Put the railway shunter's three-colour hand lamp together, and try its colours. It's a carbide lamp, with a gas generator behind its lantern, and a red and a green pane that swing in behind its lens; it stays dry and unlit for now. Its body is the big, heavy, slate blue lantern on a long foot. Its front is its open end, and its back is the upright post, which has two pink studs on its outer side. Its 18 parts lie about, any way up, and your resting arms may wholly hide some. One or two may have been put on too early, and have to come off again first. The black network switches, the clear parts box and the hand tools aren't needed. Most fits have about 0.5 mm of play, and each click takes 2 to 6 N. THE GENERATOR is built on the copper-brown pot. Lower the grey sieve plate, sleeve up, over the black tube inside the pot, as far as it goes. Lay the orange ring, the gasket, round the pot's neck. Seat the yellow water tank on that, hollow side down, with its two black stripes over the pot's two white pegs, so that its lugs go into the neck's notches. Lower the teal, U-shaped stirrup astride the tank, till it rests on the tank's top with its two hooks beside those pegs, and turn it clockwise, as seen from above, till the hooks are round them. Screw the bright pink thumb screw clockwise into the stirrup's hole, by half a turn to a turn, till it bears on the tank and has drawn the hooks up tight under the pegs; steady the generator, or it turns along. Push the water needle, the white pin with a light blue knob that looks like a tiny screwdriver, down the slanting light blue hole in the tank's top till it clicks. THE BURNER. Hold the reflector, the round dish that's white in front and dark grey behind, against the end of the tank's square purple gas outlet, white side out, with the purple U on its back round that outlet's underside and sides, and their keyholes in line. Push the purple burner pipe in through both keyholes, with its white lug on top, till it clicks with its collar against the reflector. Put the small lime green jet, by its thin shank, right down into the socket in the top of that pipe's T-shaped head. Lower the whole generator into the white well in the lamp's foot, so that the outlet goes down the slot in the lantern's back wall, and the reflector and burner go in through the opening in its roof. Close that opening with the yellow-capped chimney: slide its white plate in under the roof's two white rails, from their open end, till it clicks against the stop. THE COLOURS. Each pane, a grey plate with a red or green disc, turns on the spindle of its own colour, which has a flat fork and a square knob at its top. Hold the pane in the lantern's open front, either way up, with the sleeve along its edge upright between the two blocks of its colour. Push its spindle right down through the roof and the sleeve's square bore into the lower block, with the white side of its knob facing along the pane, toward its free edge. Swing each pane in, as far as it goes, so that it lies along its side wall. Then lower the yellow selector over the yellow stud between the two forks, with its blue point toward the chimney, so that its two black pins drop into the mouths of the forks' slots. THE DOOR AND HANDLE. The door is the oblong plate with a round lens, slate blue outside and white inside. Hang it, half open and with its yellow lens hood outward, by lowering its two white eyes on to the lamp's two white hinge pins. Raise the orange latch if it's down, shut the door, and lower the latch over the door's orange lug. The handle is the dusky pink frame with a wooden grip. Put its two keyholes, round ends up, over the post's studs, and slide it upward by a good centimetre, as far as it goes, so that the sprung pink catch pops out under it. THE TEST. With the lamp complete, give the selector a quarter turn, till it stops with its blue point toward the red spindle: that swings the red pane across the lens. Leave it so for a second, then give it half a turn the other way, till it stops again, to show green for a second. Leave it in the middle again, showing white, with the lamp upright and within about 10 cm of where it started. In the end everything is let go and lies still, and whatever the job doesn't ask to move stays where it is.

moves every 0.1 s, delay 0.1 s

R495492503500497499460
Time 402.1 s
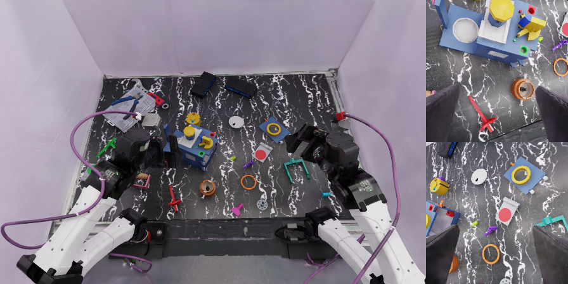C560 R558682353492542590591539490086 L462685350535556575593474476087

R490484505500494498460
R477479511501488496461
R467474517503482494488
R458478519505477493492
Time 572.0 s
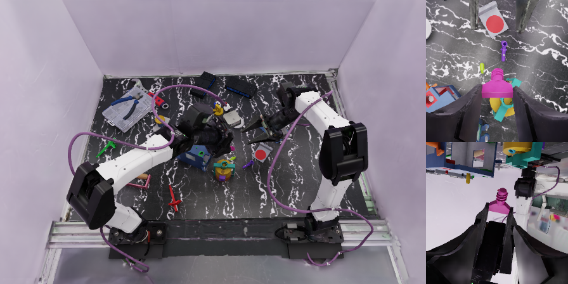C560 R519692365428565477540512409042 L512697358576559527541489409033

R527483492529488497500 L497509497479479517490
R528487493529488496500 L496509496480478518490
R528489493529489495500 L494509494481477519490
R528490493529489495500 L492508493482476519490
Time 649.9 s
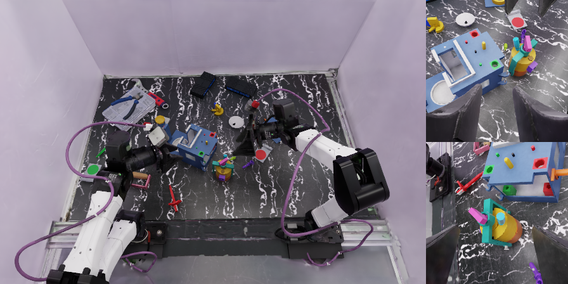C560 R512705357405532506522549585085 L471686348583526549552496414035

R477489505480517482500 L457490522489476512500
R479492503480520481500 L455496516488476512500
R481496502479522480500 L454499512487477513500
R482498500480523479500 L452501507486477513500
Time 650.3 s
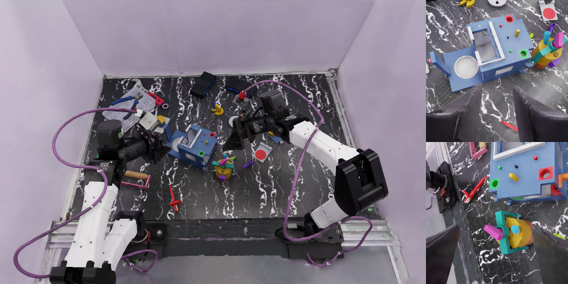C560 R504698357412547511539557572085 L459684356566541563572491431035

R482497499481524480500 L452501504486478514500
R484497498483525480500 L451503499486478514500
R486496496484527480500 L450505495486478514500
R488496496487528480500 L450508491485479514500
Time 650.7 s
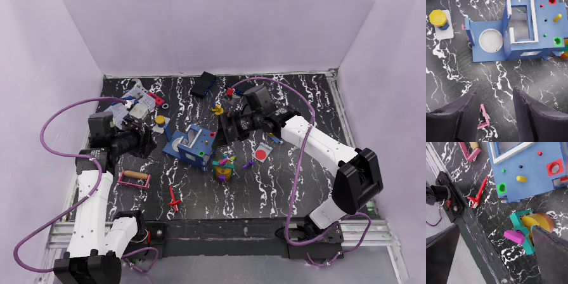C560 R498694355422561515557559558085 L448685359548556567584490447035

R490495495489529481500 L449509488485479514500
R492496494491530481500 L458514488487484513500
R495496494493531481500 L467520488490487511500
R497496494496532482500 L480514491494493508500
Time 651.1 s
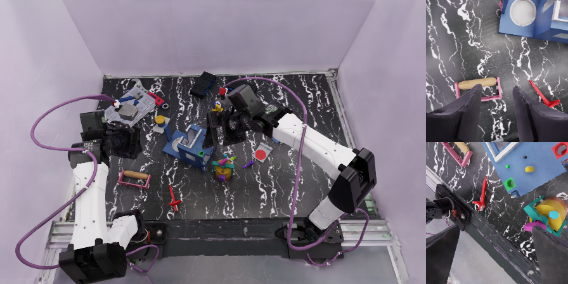C560 R492690350438575523577552536085 L433690357526572564595494469035

R499495494498533482500 L487509494497496505500
R502495495502533483500 L491504496499498504500
R503495496504533484500 L493502498500499503500
R507497496507533484500 L495502498
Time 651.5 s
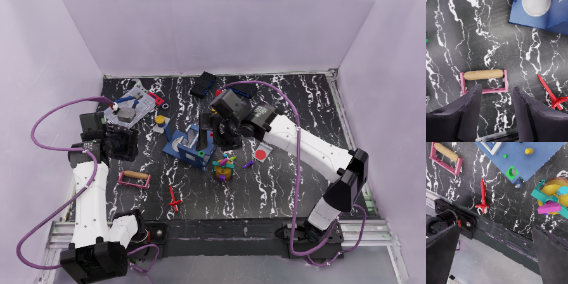C560 R489687346456584532590541516085 L430693356521575563596497473035

R509497498510533485500 L495502498
R511500500513532485500 L496502498
R513503502516531485500 L497501498
R516515506518528483500
